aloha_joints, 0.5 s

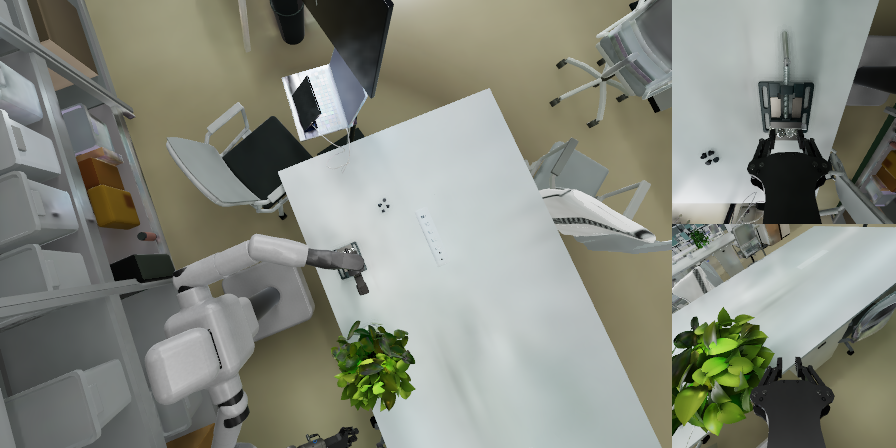R joints -51 43 74 -132 116 46 -48, 316 -550 257, 76 -35 -54, -54 -81 -24, 24. L joints -100 0 125 -40 -45 31 -74, 557 46 115, 1 -3 -100, -100 1 -1, 40. Camera 518 122 1332, 4 9 -100, 92 -38 0
[-1.751, 0.008, 2.174, -0.690, -0.780, 0.543, -1.291, 0.55, -0.886, 0.754, 1.295, -2.300, 2.019, 0.804, -0.843, 0.33]

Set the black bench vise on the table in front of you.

[-1.763, 0.014, 2.175, -0.699, -0.782, 0.547, -1.303, 0.55, -0.886, 0.754, 1.295, -2.300, 2.019, 0.804, -0.843, 0.33]
